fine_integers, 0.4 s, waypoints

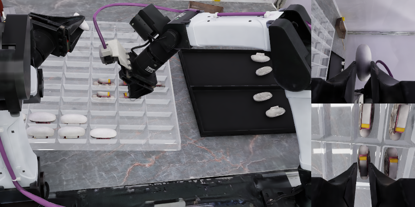R 311 78 31, -4 54 -84, 100 4 -2, 20. L 399 214 181, 90 -43 -2, 2 0 100, 22. Camera -266 190 713, 61 -20 -77, -12 -98 16
31060,7838,3094,-18547,-19112,-5282,2004,39888,21353,18128,13989,8885,8620,2220

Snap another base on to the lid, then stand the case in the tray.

30918,7838,3541,-18549,-19053,-5224,1906,39883,21339,18126,13992,8881,8624,0
